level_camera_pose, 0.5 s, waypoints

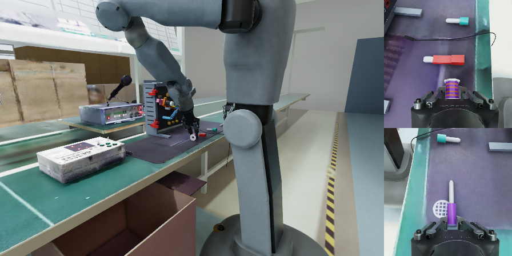R 236 294 1372, -24 89 -38, -84 0 54, 18. L 14 288 1004, 22 87 45, 90 0 -44, 26. Camera 309, 0 24 97, 100 0 0
R559573593476589462416500554018 L504572501522587545590500456026

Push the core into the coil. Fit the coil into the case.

R559565593476589462416500554000 L503564501522587545590500456000
